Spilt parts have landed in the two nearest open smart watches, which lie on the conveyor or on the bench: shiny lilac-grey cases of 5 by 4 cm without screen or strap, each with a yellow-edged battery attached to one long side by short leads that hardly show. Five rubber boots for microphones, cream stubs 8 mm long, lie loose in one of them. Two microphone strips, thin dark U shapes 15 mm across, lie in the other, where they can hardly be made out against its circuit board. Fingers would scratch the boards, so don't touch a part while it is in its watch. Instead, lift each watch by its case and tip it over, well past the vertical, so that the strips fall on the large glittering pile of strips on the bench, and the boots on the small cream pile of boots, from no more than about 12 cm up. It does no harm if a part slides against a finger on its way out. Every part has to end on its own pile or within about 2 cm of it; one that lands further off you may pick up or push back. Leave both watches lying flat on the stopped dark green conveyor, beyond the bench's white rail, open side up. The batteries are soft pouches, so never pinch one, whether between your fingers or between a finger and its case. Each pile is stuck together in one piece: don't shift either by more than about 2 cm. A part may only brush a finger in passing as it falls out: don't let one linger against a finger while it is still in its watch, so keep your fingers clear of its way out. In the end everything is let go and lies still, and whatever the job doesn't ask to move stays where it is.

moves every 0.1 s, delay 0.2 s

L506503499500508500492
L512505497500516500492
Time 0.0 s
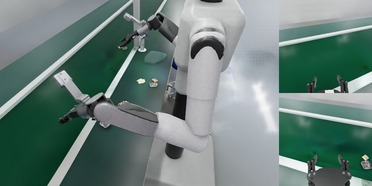C542 R470632517418557502502499600071e587625476 L427634363432560542553500585071e548622327

L517510489499523499495
L521512488499528499500
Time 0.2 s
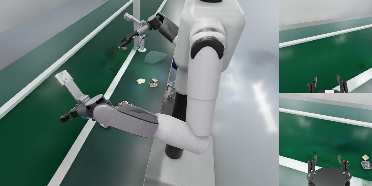C542 R470632517418557502502499600071e587625476 L429634364437559551563500578064e548619322

L522514485498530499500
L522514485498531499500
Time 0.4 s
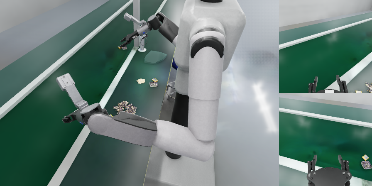C542 R470632517418557502502499600071e587625476 L434636363449559563578500563063e547615314

L521514487498530500500e475464464
L520512488499529500500e471464469
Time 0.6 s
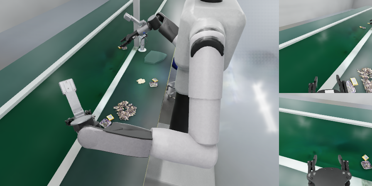C542 R470632517418557502502499600071e587625476 L439638361466559573590500543063e543609307

L518513488497524499500
L513509491498519499500
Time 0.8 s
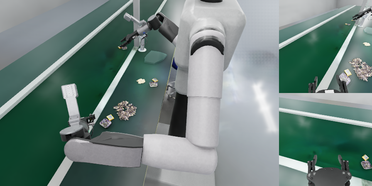C542 R470632517418557502502499600071e587625476 L444640359482559579597501522063e538603301

L506504496499510499500e483473485
L502504495498503499500e492485492
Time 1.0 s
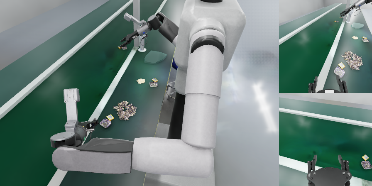C542 R470632517418557502502499600071e587625476 L446642358490559580599501512063e534598298

hold
hold
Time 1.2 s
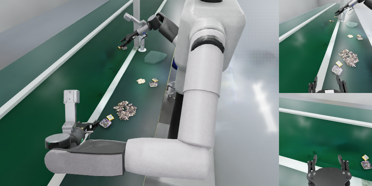C542 R470632517418557502502499600071e587625476 L447643357495560580600500506063e531594296

hold
hold
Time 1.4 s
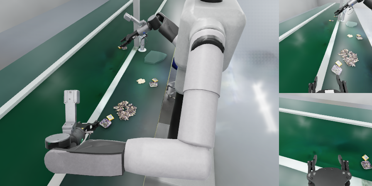C542 R470632517418557502502499600071e587625476 L447643357495560580600500506063e530593295

L503501504501507500500
L507502508501513500500
L513508513501521500500
L517513518501527500500e444453504
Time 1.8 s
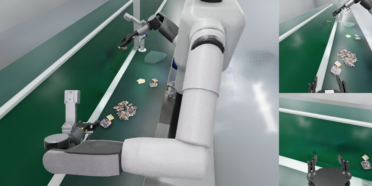C542 R470632517418557502502499600071e587625476 L449643359502558581600500497063e526589295

L522522521500530499500e433454517
L525528523500533500500e423453533
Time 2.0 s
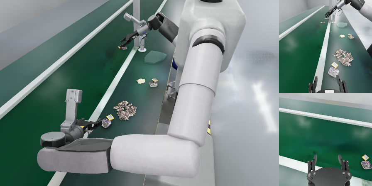C542 R470632517418557502502499600071e587625476 L452645363513557581599500484063e519584295

L523531518499530500500e429461538
L519533513498527501500e435468542
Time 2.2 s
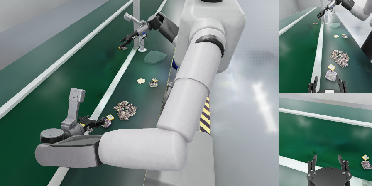C542 R470632517418557502502499600071e587625476 L455647368524555580596500472063e512581297

L511525502497520502500e450474534
L503517494495514503500e466479524
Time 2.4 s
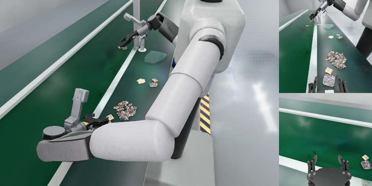C542 R470632517418557502502499600071e587625476 L459651373534552578592499461063e504577302

L497508492495507503500e482486513
L497501497498502501500
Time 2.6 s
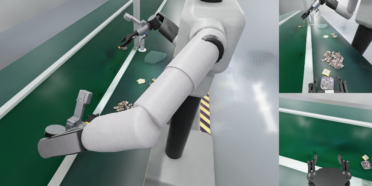C542 R470632517418557502502499600071e587625476 L461655372540554574588500452063e498574306

hold
hold
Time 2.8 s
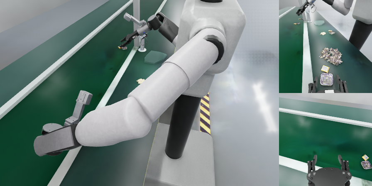C542 R470632517418557502502499600071e587625476 L460656371541556572587500451063e496572307

hold
hold
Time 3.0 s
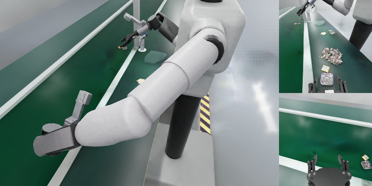C542 R470632517418557502502499600071e587625476 L460655371541556572587500451063e496573308

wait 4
L502508503500501500500
L505515507500503500500
L505519507
L503518504
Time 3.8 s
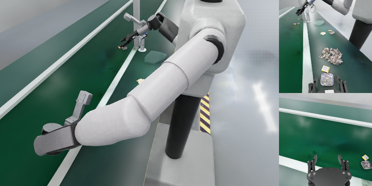C542 R470632517418557502502499600071e587625476 L460658373542556571586500449063e495574309

L502513501
L501507500e494498506
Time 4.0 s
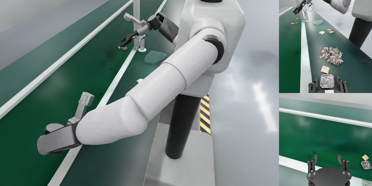C542 R470632517418557502502499600071e587625476 L461661374543556571585500448063e494576311

L500503500500500500476e495496505
L500502499499501500476
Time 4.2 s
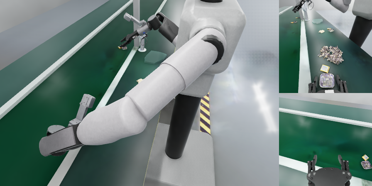C542 R470632517418557502502499600071e587625476 L461663374543556571585500448063e494576312

L499500500500500501484
L500500500500500500490
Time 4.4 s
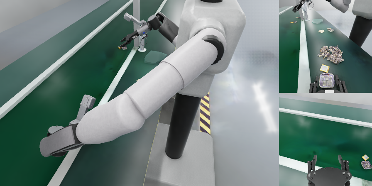C542 R470632517418557502502499600071e587625476 L462663374543556571585500448053e493576313

L499500500500500500490
L500500500500500500490
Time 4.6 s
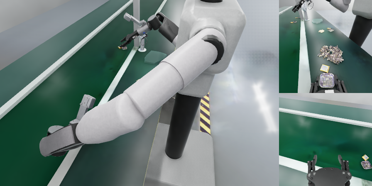C542 R470632517418557502502499600071e587625476 L461663374543556571585500448050e493576313

L500496500
L500492500
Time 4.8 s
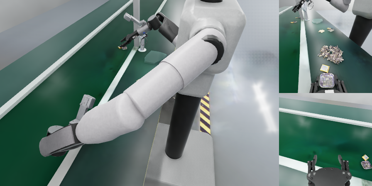C542 R470632517418557502502499600071e587625476 L461663374543556571585500448050e493576313

L499481499
L499473499
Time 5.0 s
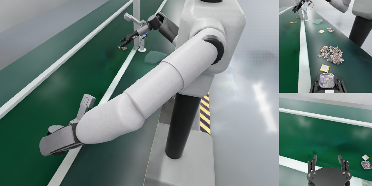C542 R470632517418557502502499600071e587625476 L462662374544556571585500448050e493575312

L498480499
L499492499
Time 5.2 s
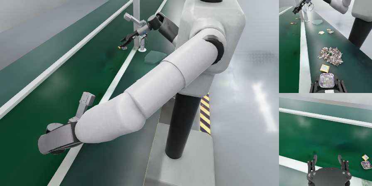C542 R470632517418557502502499600071e587625476 L462657374543556571585500448050e494572310

hold
hold
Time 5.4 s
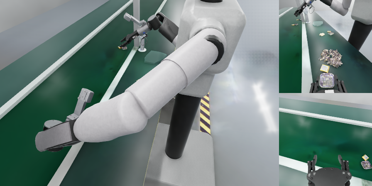C542 R470632517418557502502499600071e587625476 L461655374543556571585500448050e494571309

hold
hold
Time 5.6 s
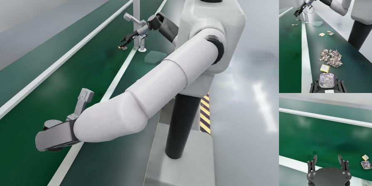C542 R470632517418557502502499600071e587625476 L461655374543556571585500448050e495570308

hold
L505489507500498500490
L510479514500497500490
L519474525497497506490
L526475534493497512490
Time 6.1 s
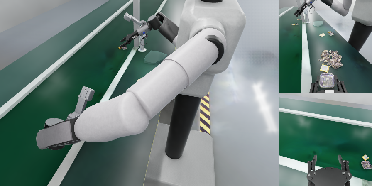C542 R470632517418557502502499600071e587625476 L463652376542556571587500450050e497567305

L529481537486503520490
L526490534479508526490
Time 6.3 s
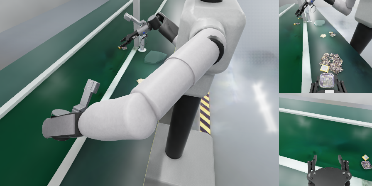C542 R470632517418557502502499600071e587625476 L467648382534564569588503452050e501562300

L519492529482517527490
L515493522485525525490
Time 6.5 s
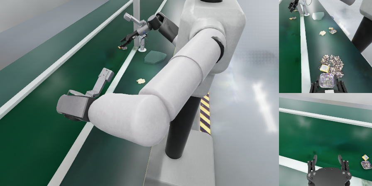C542 R470632517418557502502499600071e587625476 L472648388524580555584511447050e504558297

L509496515489530522490
L508497513493534519490
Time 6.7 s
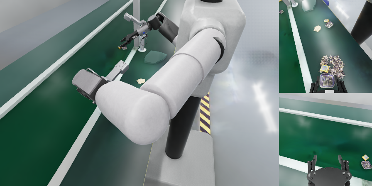C542 R470632517418557502502499600071e587625476 L474647391516590541572518433049e502556299

L505499509497535516490
L506499508499537514490e490504510
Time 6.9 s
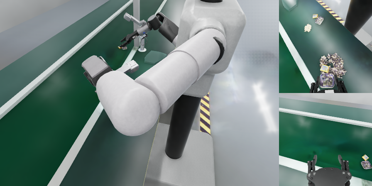C542 R470632517418557502502499600071e587625476 L475646393511594533550523417049e498555302

L505500506500537513490e493506507
L506500507502537511490
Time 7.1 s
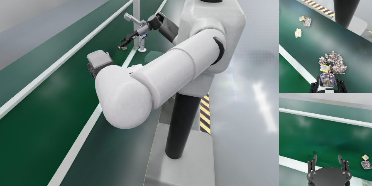C542 R470632517418557502502499600071e587625476 L475646394509595528524526406049e496555304

L506500507504537510490
L505500506505537510490
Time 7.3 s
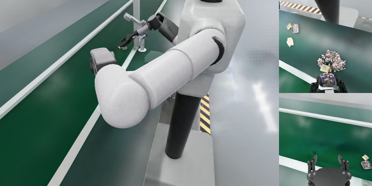C542 R470632517418557502502499600071e587625476 L476646395509596527502527404049e495556305

L505500504507536510490
L507500504508536510490
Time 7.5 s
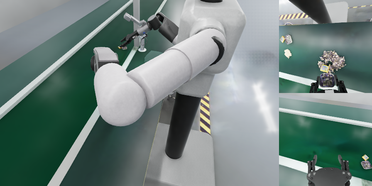C542 R470632517418557502502499600071e587625476 L477646396508596528467529410049e494556306

L508500502511534510490
L509499502515533509490e516514485
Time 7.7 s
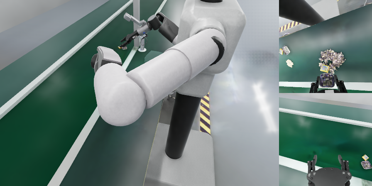C542 R470632517418557502502499600071e587625476 L478646397508595531442530424049e495557305

L509500500519528508490e523511479
L509500500523526509490
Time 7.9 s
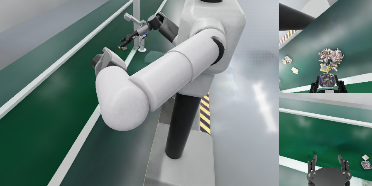C542 R470632517418557502502499600071e587625476 L479645398509592538424531443049e498559303

L510500498527520509490e530503476
L511502495528515507490
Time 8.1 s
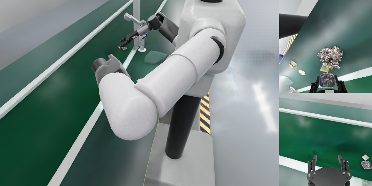C542 R470632517418557502502499600071e587625476 L479645399510586550414533462049e502560299

L508504491523506504490
L503504492520501503490
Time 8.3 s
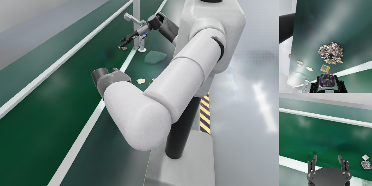C542 R470632517418557502502499600071e587625476 L481644400512573567408533481049e507560295

L503502493518497502490
L503502494516494500490
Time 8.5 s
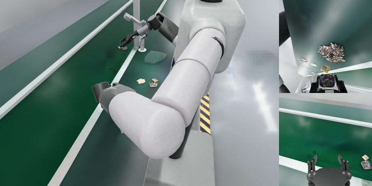C542 R470632517418557502502499600071e587625476 L481643399511562577406532487049e512561292

L503499495515494500490
L503498495514494501490
